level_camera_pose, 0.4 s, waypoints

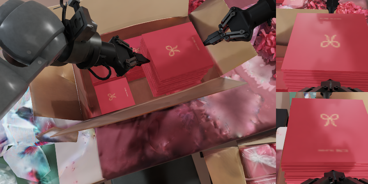R 196 454 319, -72 67 -16, -29 -8 95, 0. L 44 453 264, 72 65 26, 35 -1 -94, 0. Camera 910, 4 93 36, 100 -4 0
R549613330428567484471492595000 L511613316572565526535499406000

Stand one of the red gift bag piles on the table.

R559606306426564481468491594000 L526607294574562526532501405000
